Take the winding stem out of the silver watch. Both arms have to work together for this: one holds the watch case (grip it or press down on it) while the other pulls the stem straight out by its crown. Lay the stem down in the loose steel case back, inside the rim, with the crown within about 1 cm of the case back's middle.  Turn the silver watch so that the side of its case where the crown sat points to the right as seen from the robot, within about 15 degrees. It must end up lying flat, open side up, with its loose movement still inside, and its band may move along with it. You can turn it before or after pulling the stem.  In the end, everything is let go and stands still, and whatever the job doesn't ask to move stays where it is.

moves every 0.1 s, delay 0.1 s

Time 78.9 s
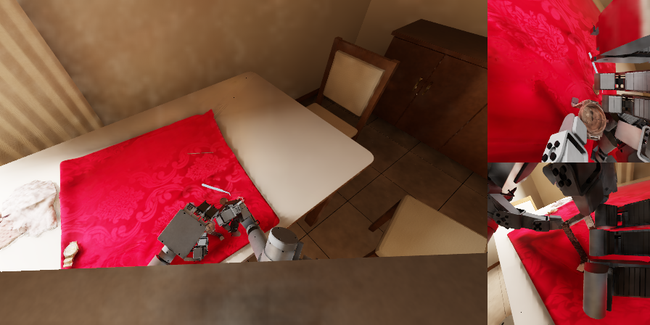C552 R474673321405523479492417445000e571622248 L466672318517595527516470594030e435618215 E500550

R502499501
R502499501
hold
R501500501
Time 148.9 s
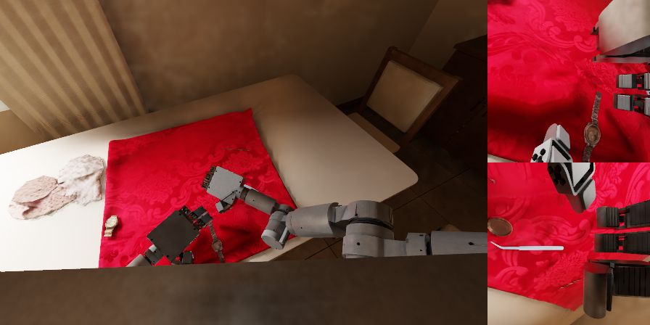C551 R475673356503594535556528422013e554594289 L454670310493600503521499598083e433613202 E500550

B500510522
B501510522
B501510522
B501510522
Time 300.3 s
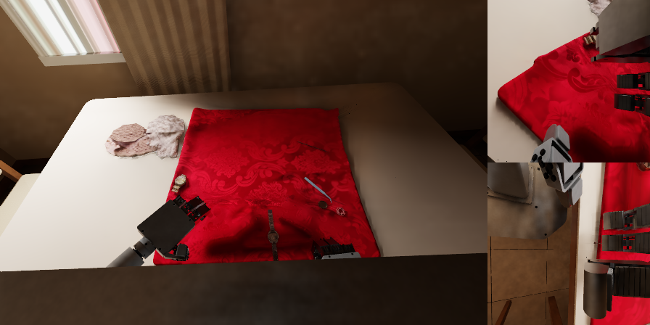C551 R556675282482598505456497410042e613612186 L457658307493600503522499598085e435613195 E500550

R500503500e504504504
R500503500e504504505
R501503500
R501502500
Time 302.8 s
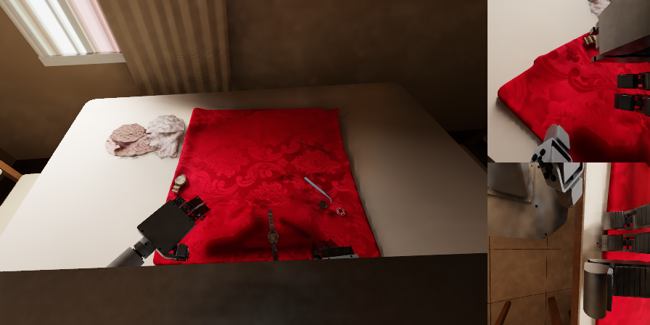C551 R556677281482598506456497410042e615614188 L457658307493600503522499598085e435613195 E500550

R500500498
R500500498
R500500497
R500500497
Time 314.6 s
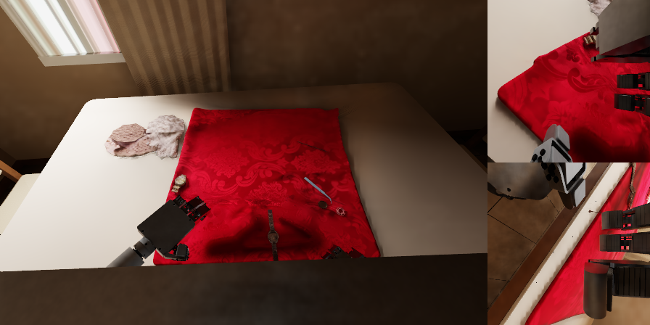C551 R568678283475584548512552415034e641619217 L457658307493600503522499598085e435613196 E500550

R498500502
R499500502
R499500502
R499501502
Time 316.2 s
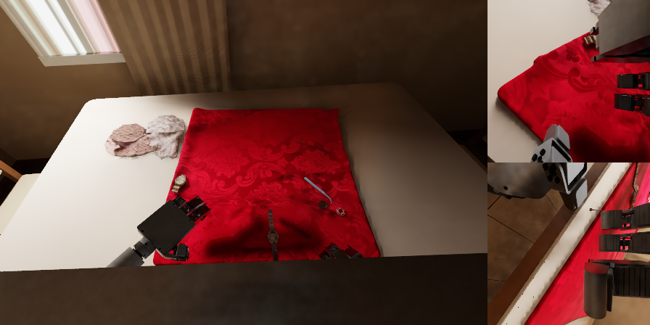C551 R567679286475584548512552416031e638621218 L457658307493600503522499598085e435613196 E500550

hold
R499500501
R499500501
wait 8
R500501501
R499501502
hold
hold
hold
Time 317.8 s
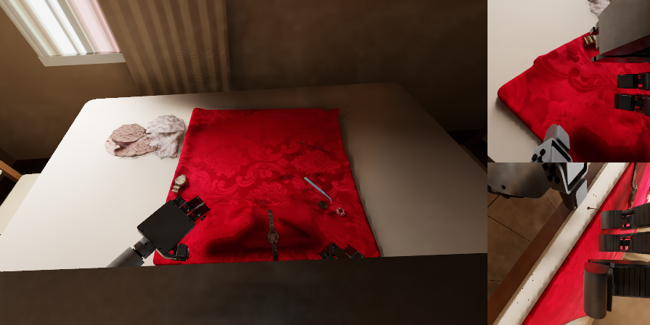C551 R566679286474584548512552416031e638621218 L457658307493600503522499598085e435613196 E500550

hold
hold
hold
hold
hold
R500500501
R500500501
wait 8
R500500500500500501500
R500500498
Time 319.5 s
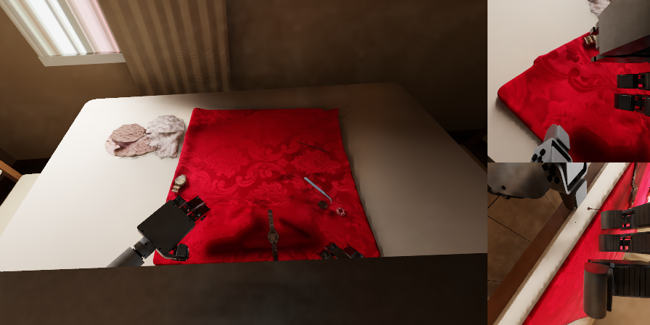C551 R566679286474584548512552415030e638621219 L457658307493600503522499598085e435613196 E500550

R500501498500500501493
R499502499500500501493
R499502499
R500502500
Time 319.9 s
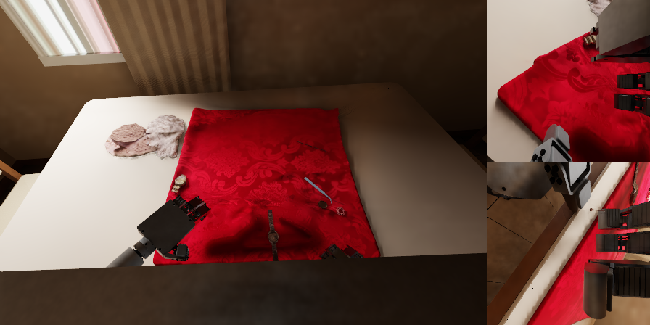C551 R566680286474584548512552415022e637622219 L457658307493600503522499598085e435613196 E500550

R500503500500500500496
R500503500
hold
hold
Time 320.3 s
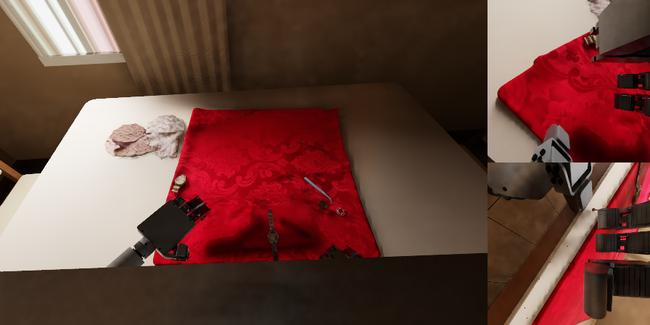C551 R566681286474584548512552415019e637622219 L457658307493600503522499598085e435613196 E500550

hold
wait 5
R500500500500500500505
R500500500500500500505
hold
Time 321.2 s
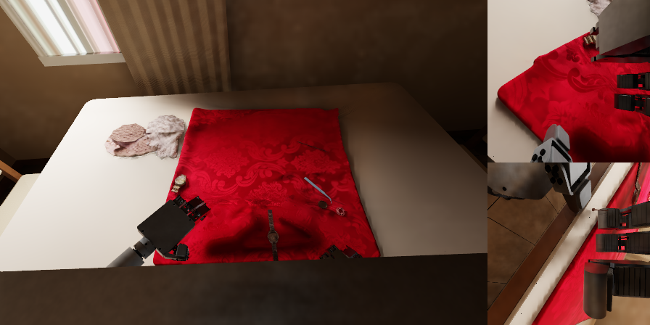C551 R566681286474584548512552415022e637622219 L457658307493600503522499598085e435613196 E500550

hold
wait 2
R500500500500500500505
R500500500500500500505
hold
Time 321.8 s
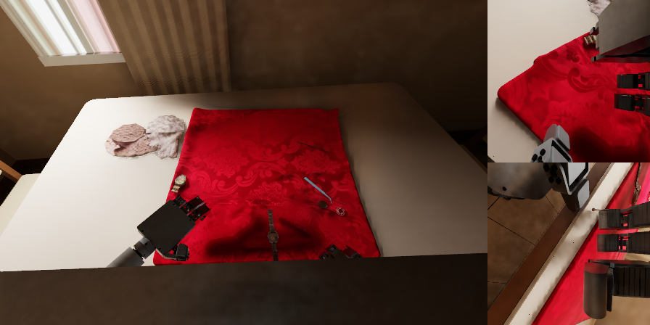C551 R566681286474584548512552415026e637622219 L457658307493600503522499598085e435613196 E500550

hold
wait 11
R500502500
R500503500
R500503500
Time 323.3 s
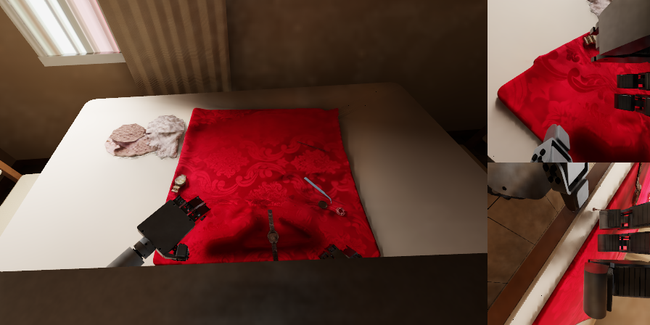C551 R566681286474584548511552415026e636622219 L457658307493600503522499598085e435613196 E500550

hold
hold
hold
hold
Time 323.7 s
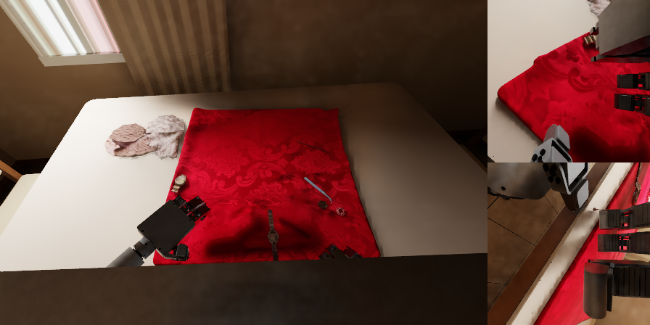C551 R566681286473583548511552416026e636623220 L457658307493600503522499598085e435613196 E500550

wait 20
R500500500500500500496
hold
R500500499
hold
hold
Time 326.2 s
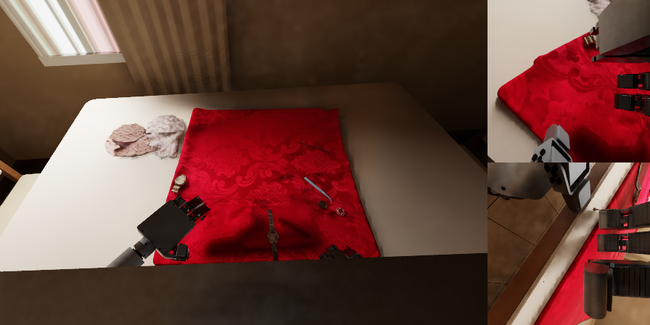C551 R566682286473583548511552416023e636623220 L457658307493600503522499598085e435613196 E500550

hold
R500502500
R500503500
hold
R500501500
R500500499
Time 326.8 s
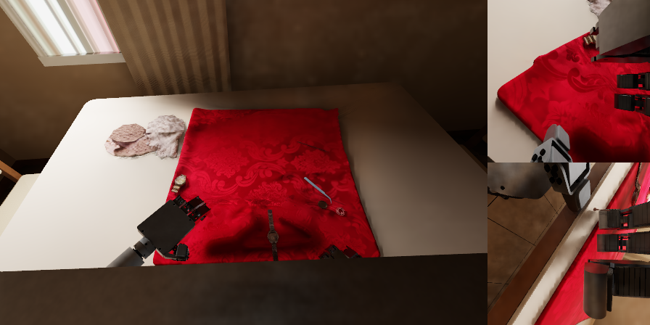C551 R566682286473583549511553416023e635623220 L457658307493600503522499598085e435613196 E500550

R500500499
hold
R500500500
hold
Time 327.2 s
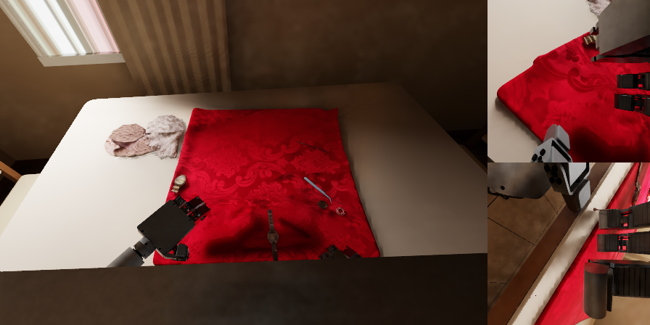C551 R566682286473583549511553416024e635623220 L457658307493600503522499598085e435613196 E500550

R500500500
hold
hold
hold
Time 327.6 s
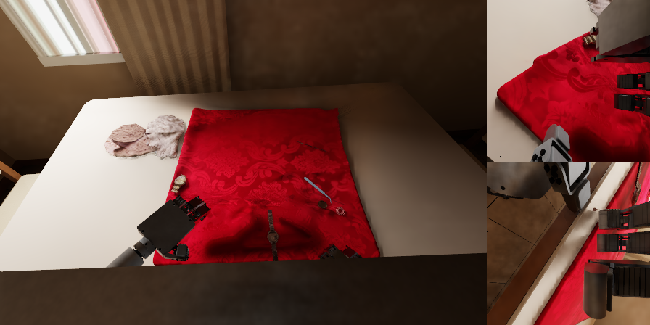C551 R566682286473583549511553416024e635623220 L457658307493600503522499598085e435613196 E500550

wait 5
R500500499
R500500498
hold
R500502498
R500503499
hold
hold
R500500499
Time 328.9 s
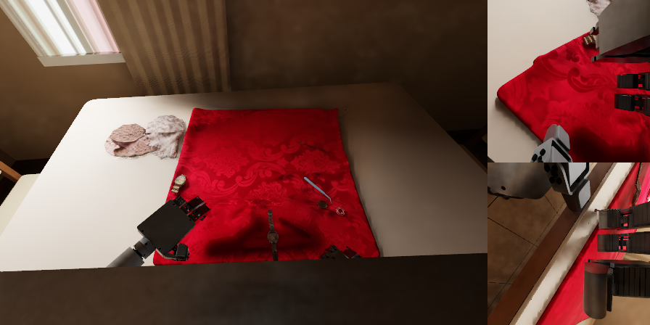C551 R566682286473583549511553416024e635623220 L457658307493600503522499598085e435613196 E500550

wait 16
R501500500
hold
hold
hold
hold
hold
R501500500500500500495
R501500500500500500495
R500501500
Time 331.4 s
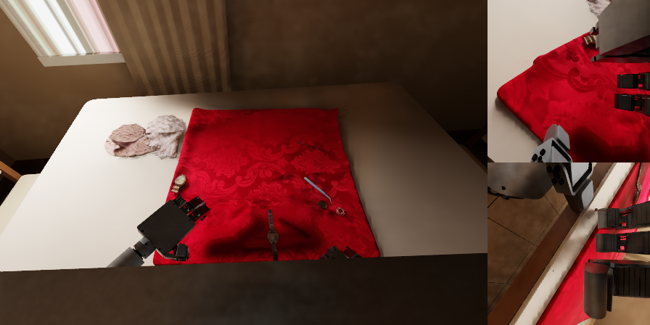C551 R566682286473583549511553416017e635623220 L457658307493600503522499598085e435613196 E500550

hold
hold
R501502499
R500503499
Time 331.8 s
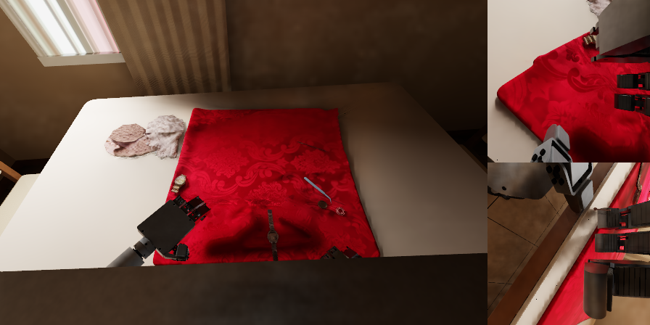C551 R567682285473583549511553416018e635623220 L457658307493600503522499598085e435613196 E500550

R500502500
hold
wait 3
R500500500
hold
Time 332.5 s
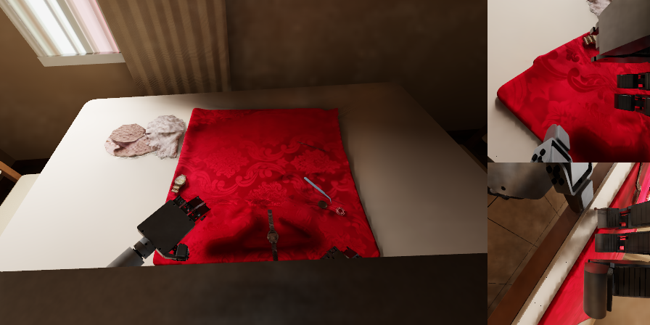C551 R566682286473583549511553416017e635623220 L457658307493600503522499598085e435613196 E500550

hold
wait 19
R500499500500500500496
hold
hold
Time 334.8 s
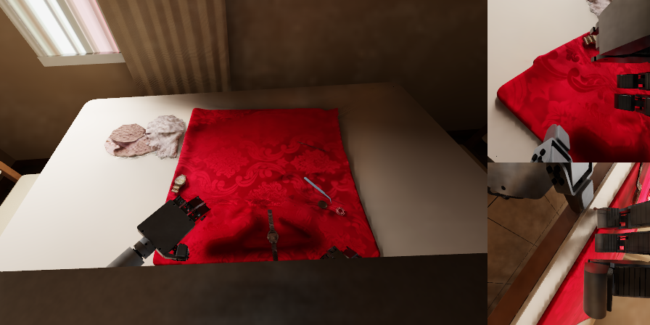C551 R566682286473583549511553416014e635623220 L457658307493600503522499598085e435613196 E500550

hold
hold
R500503500
R500503500
hold
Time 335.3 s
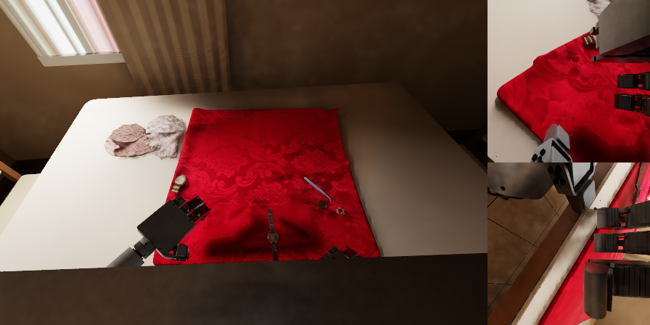C551 R566682286472583549511553416014e635623220 L457658307493600503522499598085e435613196 E500550

hold
hold
R500499500
hold
hold
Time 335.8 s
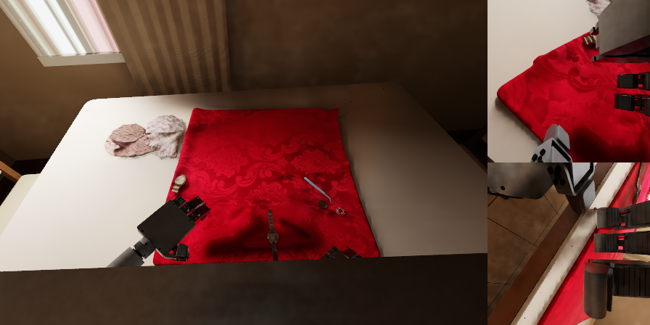C551 R566682286473583549511553416014e635623220 L457658307493600503522499598085e435613196 E500550

hold
R500500500
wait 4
R500499500
hold
hold
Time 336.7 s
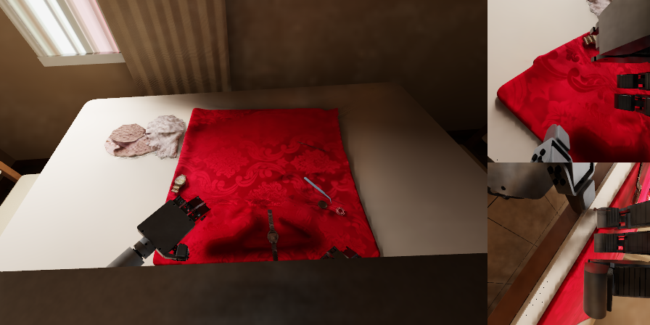C551 R566682286473583549511553416014e635623220 L457658307493600503522499598085e435613196 E500550

hold
hold
hold
hold
hold
R500501500
hold
hold
hold
hold
hold
R500499500
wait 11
R501500500
R502500501
hold
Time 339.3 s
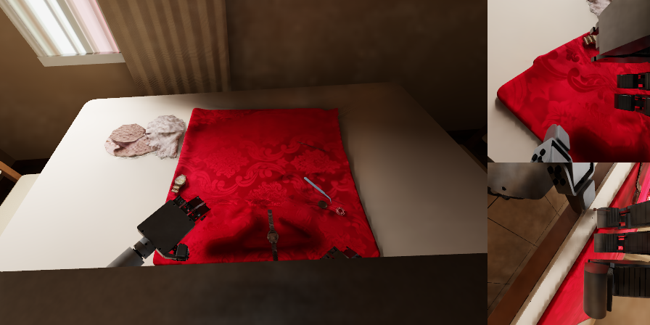C551 R566682285473583549511553416014e635623220 L457658307493600503522499598085e435613196 E500550

hold
hold
hold
hold
hold
hold
hold
hold
hold
R501500501
R501500501
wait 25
R500501500500500500495
R500501500500500500495
hold
hold
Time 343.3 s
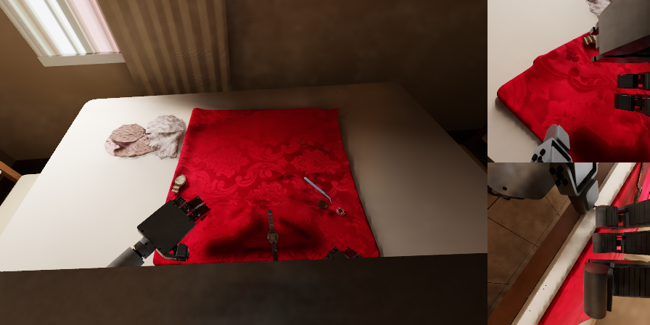C551 R567682285473583548511552416007e636623220 L457658307493600503522499598085e435613196 E500550

hold
hold
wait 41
R499500500500500500492
R500500500500500500492
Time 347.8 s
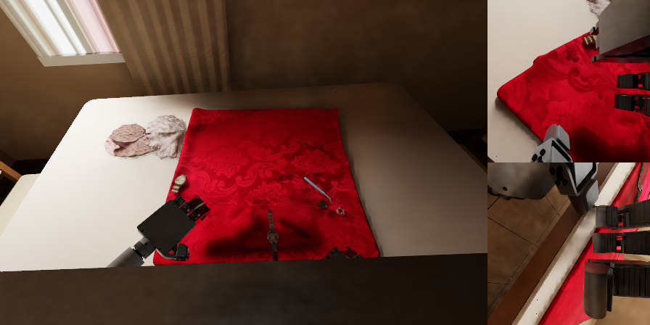C551 R567682285473583548511552416000e636623220 L457658307493600503522499598085e435613196 E500550

hold
hold
hold
hold
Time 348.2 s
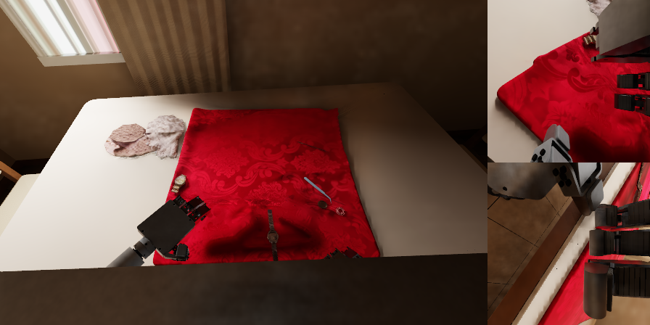C551 R567682285473583548511552416000e636623220 L457658307493600503522499598085e435613196 E500550

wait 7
R500498500
R500496500
R500495501
R500495501
R500495504
